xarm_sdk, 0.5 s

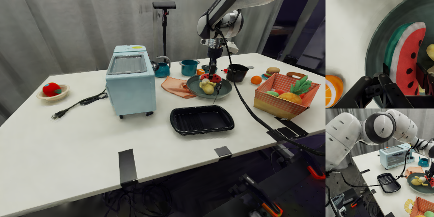R 721 -164 56, -3 -1 -100, -80 60 2, 44. Camera 147 390 407, 72 -30 -62, -40 -92 -2
arm.set_servo_cartesian([721.3, -164.3, 56.4, 179.0, -1.8, -126.8])
arm.set_gripper_position(422)

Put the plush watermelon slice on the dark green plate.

arm.set_servo_cartesian([727.7, -164.8, 45.4, 180.0, -0.3, -126.4])
arm.set_gripper_position(581)
